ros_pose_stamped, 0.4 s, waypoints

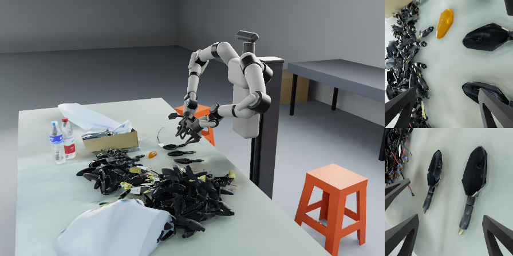R 310 -77 103, 36 65 -67, 19 -75 -63, 70. L 361 30 130, 63 -39 -67, -73 1 -68, 69. Camera 903 1706 830, -32 -88 -34, -94 34 0
right_pose: {position: {x: 0.3099, y: -0.0766, z: 0.1032}, orientation: {x: -0.912, y: -0.026, z: -0.208, w: 0.352}}
right_gripper: {position: 0.0701}
left_pose: {position: {x: 0.3615, y: 0.0295, z: 0.1297}, orientation: {x: -0.589, y: 0.699, z: -0.385, w: 0.124}}
left_gripper: {position: 0.0690}

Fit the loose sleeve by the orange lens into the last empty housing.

right_pose: {position: {x: 0.3090, y: -0.0738, z: 0.1065}, orientation: {x: -0.911, y: -0.027, z: -0.210, w: 0.355}}
right_gripper: {position: 0.0705}
left_pose: {position: {x: 0.3613, y: 0.0294, z: 0.1297}, orientation: {x: -0.589, y: 0.700, z: -0.385, w: 0.124}}
left_gripper: {position: 0.0702}
